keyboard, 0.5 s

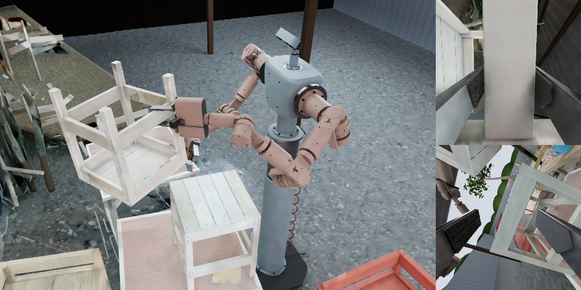R -118 1092 1452, 12 -3 -99, -35 93 -7, 82. L -217 677 1175, -96 8 27, -8 -100 1, 52. Camera 1471, 0 56 83, 100 0 0

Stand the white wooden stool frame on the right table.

R> d37 f20 s37 i3 e1 l16 L> x40
